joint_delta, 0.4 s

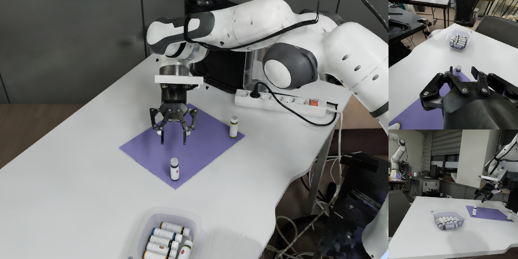R joints -9 62 -10 -62 42 80 28, 621 -6 122, -39 68 -62, 84 54 7, 60. Camera 112 762 962, 38 -66 -65, -87 -50 0

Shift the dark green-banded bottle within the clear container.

R599423495392417535405499
